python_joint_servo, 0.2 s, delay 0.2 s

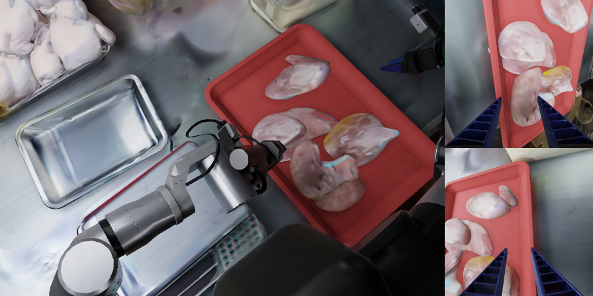R joints -9 -69 -46 -47 -81 95 -134, 307 -635 151, 59 25 -77, 1 -95 -30, 38. L joints -102 19 -81 -89 85 46 -8, 294 -243 134, 8 -55 -83, 0 -83 56, 56. Camera 141 23 1026, 26 -20 -94, -61 -79 0
right.servo_j([-0.159, -1.211, -0.800, -0.826, -1.408, 1.667, -2.341])
right.gripper.move(0.038)
left.servo_j([-1.776, 0.336, -1.417, -1.554, 1.487, 0.808, -0.134])
left.gripper.move(0.056)

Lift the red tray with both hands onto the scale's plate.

right.servo_j([-0.169, -1.185, -0.779, -0.778, -1.397, 1.635, -2.397])
right.gripper.move(0.039)
left.servo_j([-1.749, 0.302, -1.447, -1.524, 1.452, 0.780, -0.139])
left.gripper.move(0.058)
